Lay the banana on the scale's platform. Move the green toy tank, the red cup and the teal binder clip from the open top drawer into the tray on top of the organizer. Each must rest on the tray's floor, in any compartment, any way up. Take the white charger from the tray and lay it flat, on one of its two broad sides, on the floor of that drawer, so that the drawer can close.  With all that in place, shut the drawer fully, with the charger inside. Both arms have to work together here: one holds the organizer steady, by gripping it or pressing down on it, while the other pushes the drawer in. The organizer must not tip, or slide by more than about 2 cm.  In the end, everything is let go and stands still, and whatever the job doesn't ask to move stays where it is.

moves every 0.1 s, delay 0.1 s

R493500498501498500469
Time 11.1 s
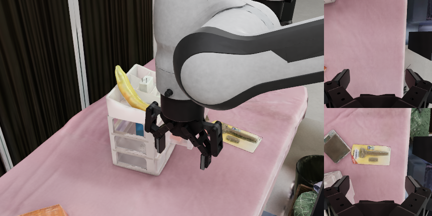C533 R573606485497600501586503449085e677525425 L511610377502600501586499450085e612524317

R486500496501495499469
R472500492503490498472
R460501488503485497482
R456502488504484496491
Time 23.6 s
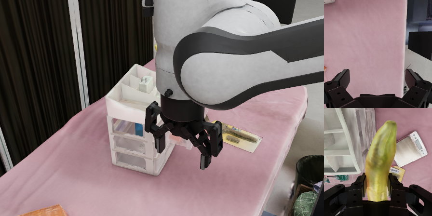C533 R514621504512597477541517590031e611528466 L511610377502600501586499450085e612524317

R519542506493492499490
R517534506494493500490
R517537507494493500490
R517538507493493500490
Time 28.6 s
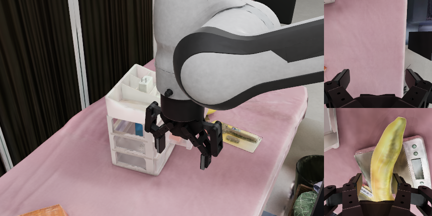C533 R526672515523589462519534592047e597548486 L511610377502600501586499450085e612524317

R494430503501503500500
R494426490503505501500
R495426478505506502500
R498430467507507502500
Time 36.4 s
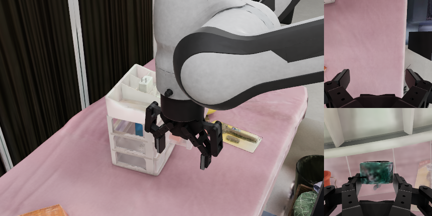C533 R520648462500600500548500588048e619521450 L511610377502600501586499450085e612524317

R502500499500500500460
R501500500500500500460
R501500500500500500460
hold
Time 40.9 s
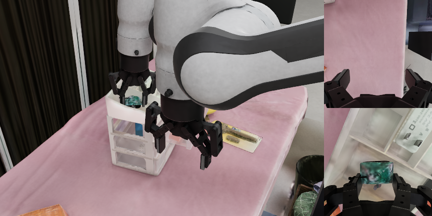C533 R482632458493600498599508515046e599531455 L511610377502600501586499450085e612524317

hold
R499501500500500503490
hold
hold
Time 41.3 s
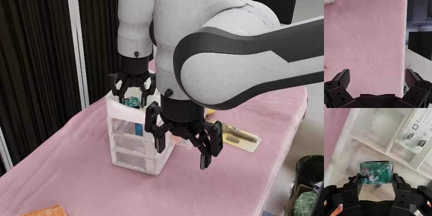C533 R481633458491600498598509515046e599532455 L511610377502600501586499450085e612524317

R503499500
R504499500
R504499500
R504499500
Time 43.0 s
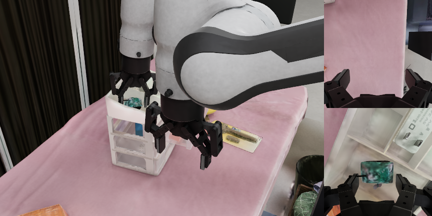C533 R482633459490599498598510515057e600531455 L511610377502600501586499450085e612524317

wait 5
R499494499
R499487499
R501476499499497501500
R503467499498495502500
R507471498495489504500
R510478498493483507500
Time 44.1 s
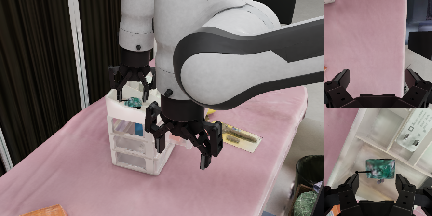C533 R481627458488599497598513516057e603529455 L511610377502600501586499450085e612524317

R517489498492479509500
R522499498492477511500
R530503497492476512477
R536504495492475513477
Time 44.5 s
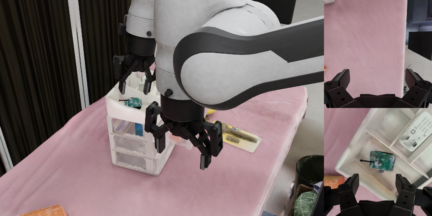C533 R483622458481597484592523532055e609526455 L511610377502600501586499450085e612524317

R541503495492475514480
R543502495493476515490
R544501496494476515500
R544501496494476515500
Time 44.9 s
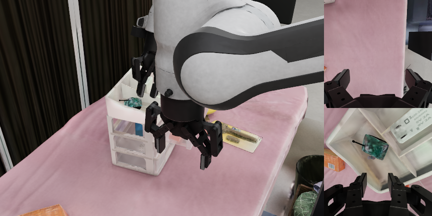C533 R493622456474591467578540548034e617522453 L511610377502600501586499450085e612524317

R544502495494476514500
R544503494493475514500
R540511494493475514500
R535519495493476514500
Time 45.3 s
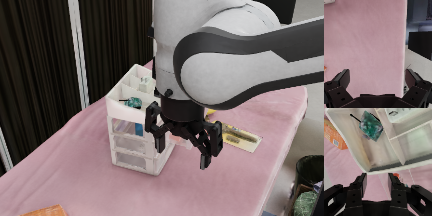C533 R503623454471583453559554560034e623520449 L511610377502600501586499450085e612524317

R525519497495482510500
R517522498496485508500
R510521498496488507500
R506522497496489506500
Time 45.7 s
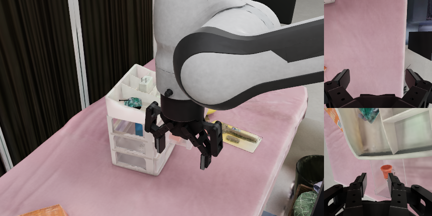C533 R511627454472578444543562566034e624519450 L511610377502600501586499450085e612524317

R505522498495490505500
R504520499496491504500
R503517500496492504500
R502515500496493504500
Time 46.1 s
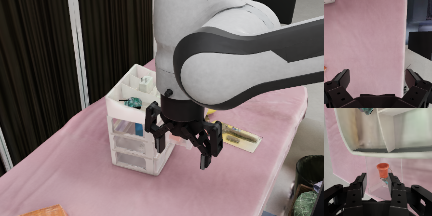C533 R512632453473575440535566567034e622520452 L511610377502600501586499450085e612524317

R501514500496493504500
R501513500496494504500
R500512500497494503500
R499509500497495503500
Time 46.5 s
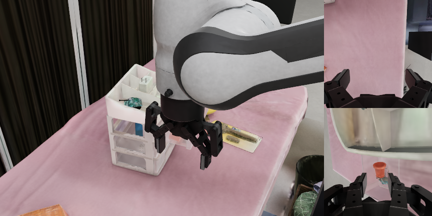C533 R513635453474573437530568567034e620521455 L511610377502600501586499450085e612524317

R498507500498496502500
R498504500498497502500
R497503500498498502500
R497503501498498502500
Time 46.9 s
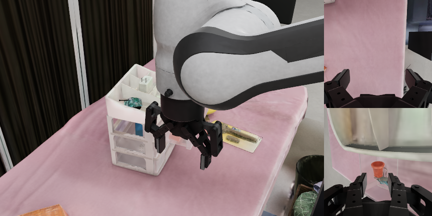C533 R514636453475573436529568567034e620521456 L511610377502600501586499450085e612524317

R497503501498498501500
R498503501
R498503501
R498502501
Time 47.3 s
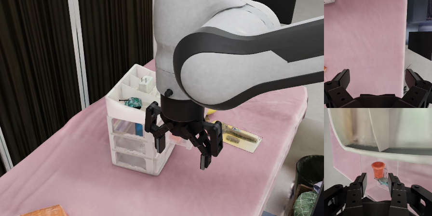C533 R513637453475572435527569567034e619522456 L511610377502600501586499450085e612524317

hold
hold
hold
hold
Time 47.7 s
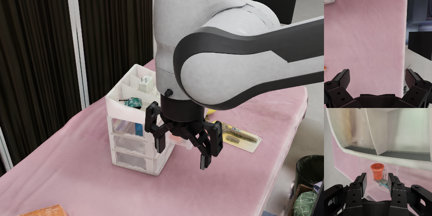C533 R512637453475571434527570566034e618522457 L511610377502600501586499450085e612524317

R502499499
R502500499
R502500499
R502500499
R502500499
R502500499
R502500499
R502500500
R502500500
R502500499
R502500499
R502500500
R499505494
R496511489
R496510490
R493514489502501500500
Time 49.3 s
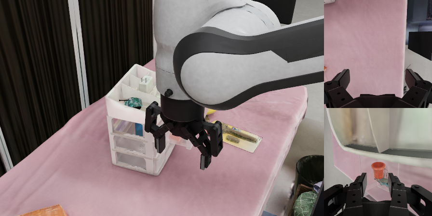C533 R513638451476571434526570566034e618522457 L511610377502600501586499450085e612524317

R490516490
R489517490
R489517491
R489514494
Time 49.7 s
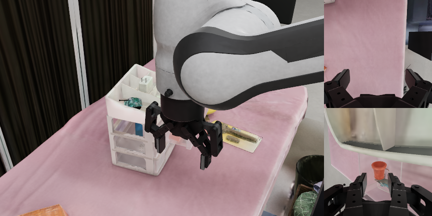C533 R513640448477573435526569568034e617523457 L511610377502600501586499450085e612524317

R489513495499503501500
R489512496499503501500
R489513495499503501500
R489513494
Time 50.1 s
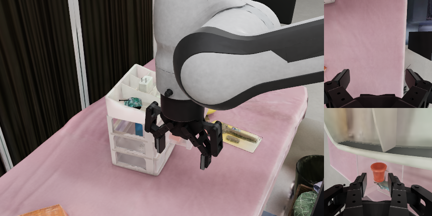C533 R512643447477573435526569568034e616523457 L511610377502600501586499450085e612524317

R489512495
R490510496
R490508498
R490507499
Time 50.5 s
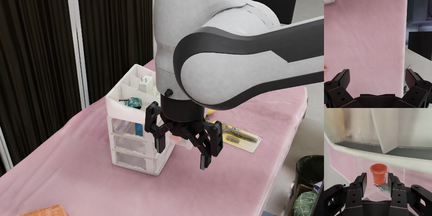C533 R512644445477573435527569568034e615524458 L511610377502600501586499450085e612524317

R490506500
R491506500
R492506500
R493504500
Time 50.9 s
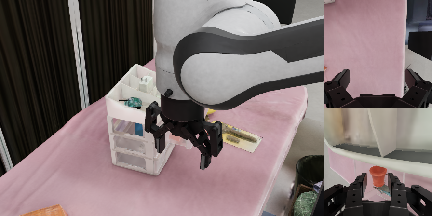C533 R511645445476573436528569567034e614524458 L511610377502600501586499450085e612524317

R495502500
R496500501
R498500500
hold
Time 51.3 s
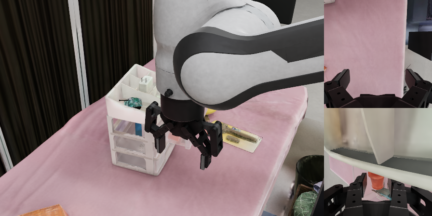C533 R510646445475572436527569567034e613525459 L511610377502600501586499450085e612524317

hold
hold
hold
R501499499500500500466
R501499499500500500466
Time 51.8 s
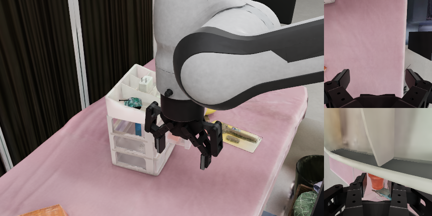C533 R509646445474572436527569567032e613525459 L511610377502600501586499450085e612524317

R501499499500500500469
R501500500500499500473
R501500500500500500473
R501500500500500500473
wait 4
R502496502
R502492503
R503477507501500500490
R504462512502500499490
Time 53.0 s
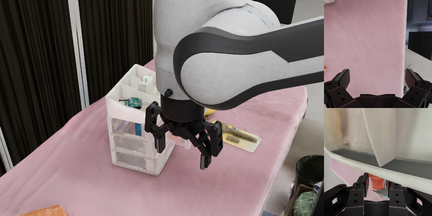C533 R509646445474572436527569567027e613524458 L511610377502600501586499450085e612524317

R504446517508500499490
R504436521513501498490
R503435523519503497490
R503438523523504496490
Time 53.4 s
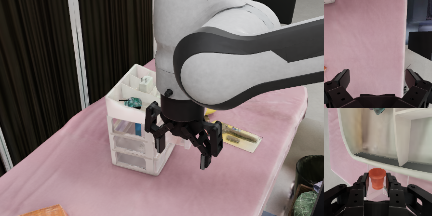C533 R507634449474576440525565572027e618522454 L511610377502600501586499450085e612524317

R502452526525504495490
R499466527526504495490
R495482531527505496490
R492492534527506497490
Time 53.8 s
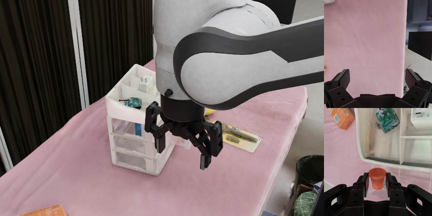C533 R507620456475588460527546585027e626519447 L511610377502600501586499450085e612524317

R491498533527506497490
R490498530526506498490
R490497526525506498490
R490497522524505499490
